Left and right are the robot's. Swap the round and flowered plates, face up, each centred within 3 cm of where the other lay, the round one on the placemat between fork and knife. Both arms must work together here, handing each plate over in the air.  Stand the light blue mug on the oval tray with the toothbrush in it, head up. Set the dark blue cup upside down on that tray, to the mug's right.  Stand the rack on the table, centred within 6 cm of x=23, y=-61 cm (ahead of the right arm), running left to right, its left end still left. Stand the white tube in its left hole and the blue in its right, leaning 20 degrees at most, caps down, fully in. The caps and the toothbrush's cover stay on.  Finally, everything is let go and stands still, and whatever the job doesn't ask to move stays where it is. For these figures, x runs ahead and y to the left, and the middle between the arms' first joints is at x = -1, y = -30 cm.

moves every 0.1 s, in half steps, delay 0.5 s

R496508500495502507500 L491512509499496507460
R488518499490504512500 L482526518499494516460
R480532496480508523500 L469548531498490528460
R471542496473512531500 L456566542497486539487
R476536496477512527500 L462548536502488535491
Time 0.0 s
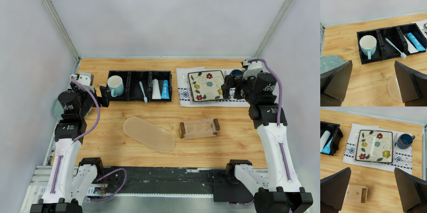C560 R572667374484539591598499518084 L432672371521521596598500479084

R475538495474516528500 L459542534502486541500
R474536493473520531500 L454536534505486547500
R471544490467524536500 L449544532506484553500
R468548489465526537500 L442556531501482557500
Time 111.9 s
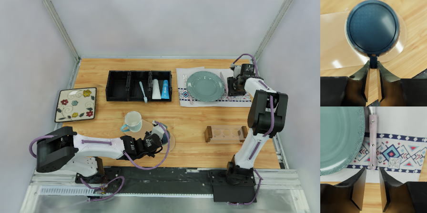C560 R595729404498585552600498508024 L491733329540574554582498442013

R499522507496500502500 L491508495498500505523
R501534511494500501500 L493506495497500504521
R500544513492500502500 L518484505504500489500
R500542509492500502500 L533454504506500481500
R498534505492500502500 L528438497505500479500
R500526504 L520420490506500481500
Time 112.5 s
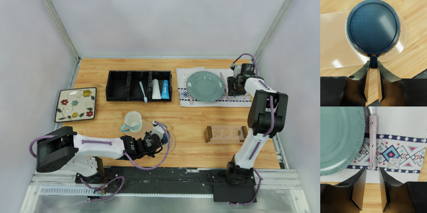C560 R595730404498585552600498508024 L487736328534578552582503442033

R499524503496500500500 L515410486505500484500
R499520498 L515398490505500488500
R499516498 L510394497505498493500
R500510500 L506404504506498495500
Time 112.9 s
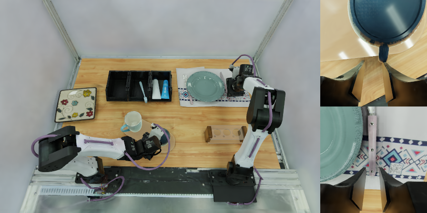C560 R595736406497588548600499508024 L484736327531580551582504443035

R500506500 L504406503506498495500
R498506501 L502412504507498496500
R499504503 L503416505507498496500
L506420508508498494500
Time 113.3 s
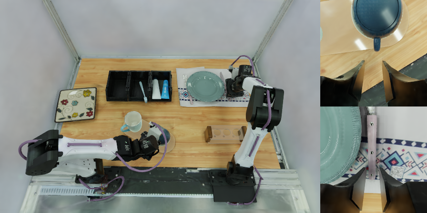C560 R595738406497588547600500508024 L485724324536579550581500442035

L506438508508498494500
L506444508508498494500
L509448509507498492500
L513446509509498491500
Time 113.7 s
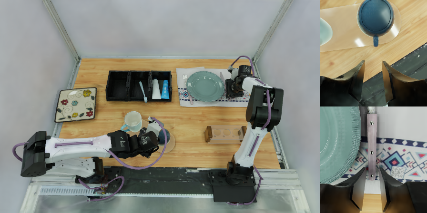C560 R595739406497589546600500508024 L485713323536579550581500442035

L516448510508498489500
L516448510508498489500
L516454510508498489500
R500500500500500500476 L516460510508498489500
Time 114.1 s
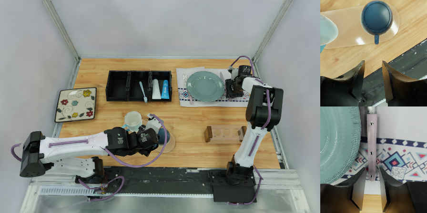C560 R595739406497589546600500508024 L484708323534580550581501442035

R500500500500500500476 L516466510508498489500
R500500500500500500485 L518470509510498488500
R499500498500500500487 L519468511509498487500
R499500498500500500487 L521468512509500487500
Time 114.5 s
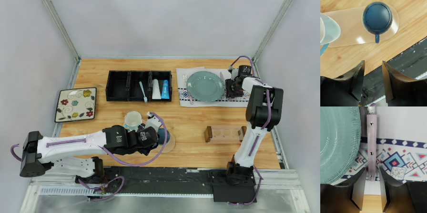C560 R595739406497589546600500508024 L484705323534580550581502442035

R499500498500500500487 L520470513509498487500
L518476509508500489500
L512484507505500493500
R500500500500502500490 L511492504
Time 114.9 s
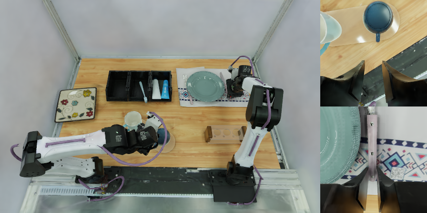C560 R595739406497588546600500508014 L483705322533580550582502442035

R500500500500504500490 L505498502
R500500500500506500490
R501500502501508502490
R501500502499510503490 L499504498
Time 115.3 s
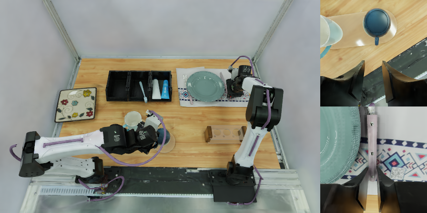C560 R595739406497588546600500508014 L485701324536577553582501443035

R501500502499510503490 L497504499
R501500502499510503490 L497504499
R501498502500510500490 L497504499
R502498504500510500490 L497504499
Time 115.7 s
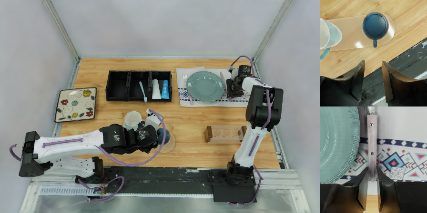C560 R595739406498588547600499506014 L486700324538576553582499443035

R502498504500510500490 L497504499
R502498504500510500490 L497504499
R502498504500510500490 L497504499
R502500504500510500490 L497504499
